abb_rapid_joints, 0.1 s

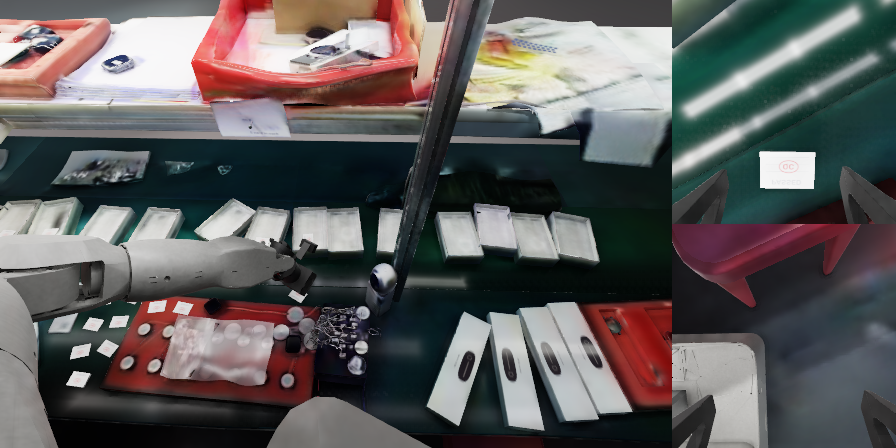R joints 30 -10 -3 77 -6 -31 6, 207 -328 -149, 29 1 -96, -1 -100 -1, 89. L joints 29 60 -71 -84 89 35 -23, 492 387 54, 25 -2 -97, -10 -100 0, 69. Torso joints -113. Base. Head 26 52. Camera 126 78 912, 55 28 -78, 44 -90 -1
T_ROB_R: MoveAbsJ [29.8,-9.9,-3.0,76.8,-6.5,-30.6,6.0], vmax, fine, tool0;
T_ROB_R: g_MoveTo 89.4;
T_ROB_L: MoveAbsJ [29.4,59.5,-70.7,-84.3,89.1,34.8,-23.0], vmax, fine, tool0;
T_ROB_L: g_MoveTo 69.1;
Set_torso [-113.0];
Set_base [0.0,0.0,0.0];
Set_head [25.9,51.6];

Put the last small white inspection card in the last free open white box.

T_ROB_L: MoveAbsJ [28.9,59.7,-70.8,-84.7,89.1,34.2,-23.1], vmax, fine, tool0;
T_ROB_L: g_MoveTo 69.3;
Set_head [25.8,51.8];
